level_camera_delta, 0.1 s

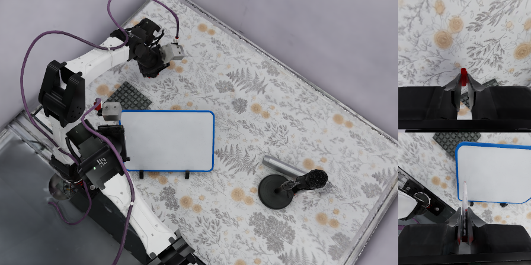R -222 893 228, -1 83 56, 100 -1 3, 9. L -153 1037 539, 37 92 11, 28 0 -96, 13. Camera 1086, 0 96 29, 100 0 0

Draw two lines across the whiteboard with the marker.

R508501507503506497491 L462518519494486512487
